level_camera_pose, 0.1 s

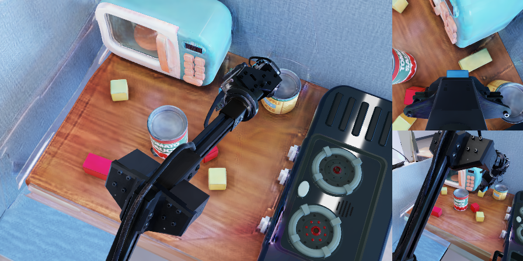R 62 795 456, -25 91 34, 77 -2 64, 29. Camera 870, 0 90 44, 100 0 0
R515699364475591534577498564029

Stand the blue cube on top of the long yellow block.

R516700374474591533576499565019
